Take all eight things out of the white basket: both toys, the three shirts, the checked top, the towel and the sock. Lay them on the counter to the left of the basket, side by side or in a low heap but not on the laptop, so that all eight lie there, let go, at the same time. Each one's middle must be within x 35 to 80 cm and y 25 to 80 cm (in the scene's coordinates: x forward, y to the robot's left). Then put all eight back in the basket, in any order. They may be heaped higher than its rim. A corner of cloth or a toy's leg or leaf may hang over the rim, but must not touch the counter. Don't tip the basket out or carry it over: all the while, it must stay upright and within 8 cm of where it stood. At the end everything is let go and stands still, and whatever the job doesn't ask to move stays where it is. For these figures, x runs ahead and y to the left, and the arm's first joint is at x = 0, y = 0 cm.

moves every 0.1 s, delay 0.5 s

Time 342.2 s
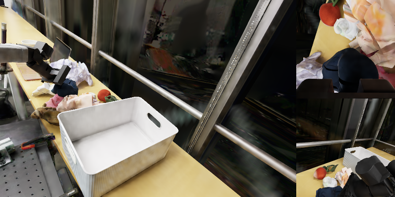C529 R404611439537574555485564424009

R513414499516498498492
R527428486511499498492
R542444477507501499492
R549468475503503500492
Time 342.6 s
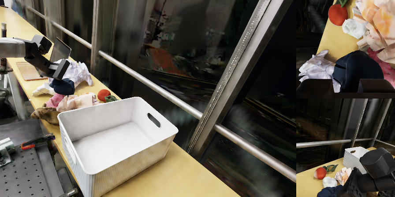C529 R403602440536571560486568428009

R547485478500504500492
R539496482
R522505492
R520504492500500501493
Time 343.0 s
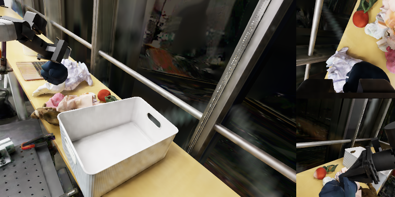C529 R405576437535562571489577438008

R523499490501501501493
R531495486502502501493
R528495490502503500493
R533495489503504500493
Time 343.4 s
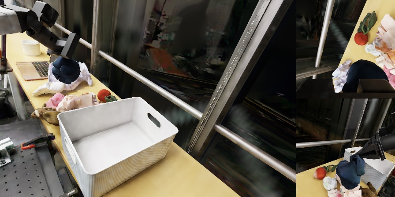C529 R423567426540562568485577438008

R532497489502503500493
R535498486502503500493
R526500492
R530499490502503499493
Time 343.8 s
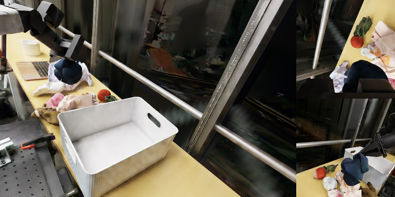C529 R428566422538564567484576437008

R532500489502503499493
R536500486502503500493
R528501492503503500493
R532501490503503499493
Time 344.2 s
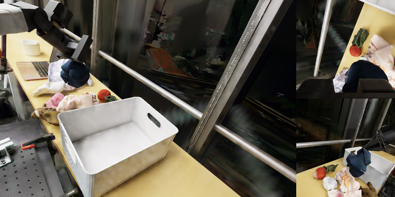C529 R439564414542564564480575437008

R532501489503503499493
R537501487503503499493
R529502492503503499493
R533504490503504498493
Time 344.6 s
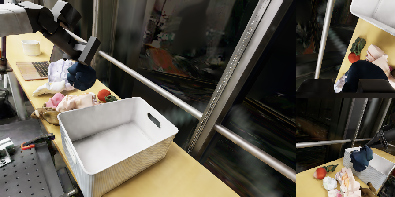C529 R447563409544565562478575438008

R534504490503504498493
R538504488504504498493
R531502494504503498493
R535503492504503497493
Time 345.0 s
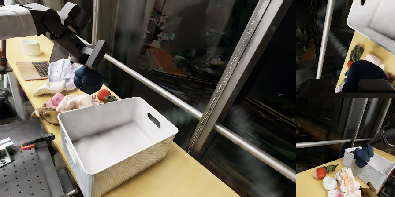C529 R458562402547565560474575439008

R538503492504503497493
R543504490504503497493
R535504496504503497493
R539511497504503497493
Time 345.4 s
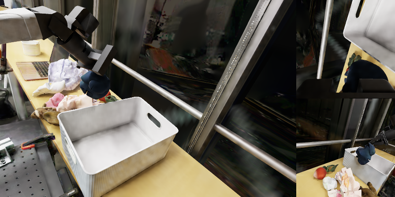C529 R467563395549566557471574440008

R541520500503503498493
R546527500503503498493
R547540504502503499493
R547551508
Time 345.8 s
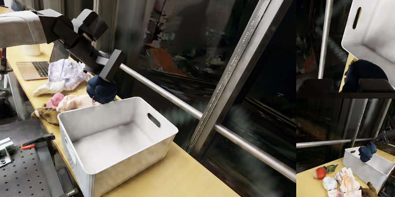C529 R474562389551565556469575441008

R543560511501502500493
R535565517501500501493
R531566521501500500493
R529563522501500499493
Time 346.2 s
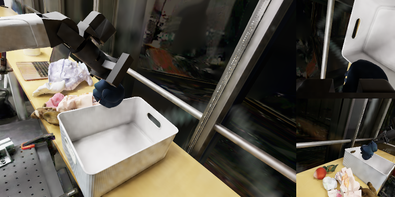C529 R482563384554564554467576443008

R525548519
R524548519502500498493
R523551519
R524557520502500499493
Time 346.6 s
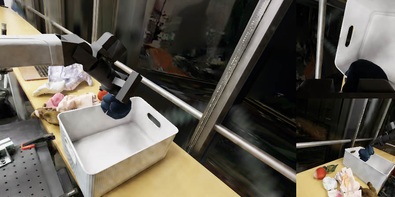C529 R490575383554567551464573442008

R520553517
R519553515
R516547514
R516543514502500499493
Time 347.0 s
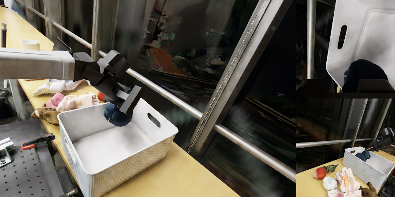C529 R493586385553568551464572441008

R516542514
R514540513
R513538512
R512535511
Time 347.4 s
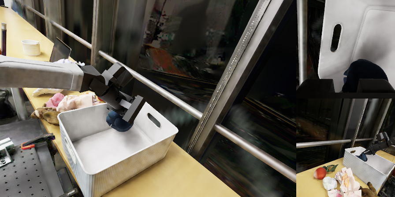C529 R496596387552569550463571441008

R512534510
R512536510
R511539510500500500493
R510541510
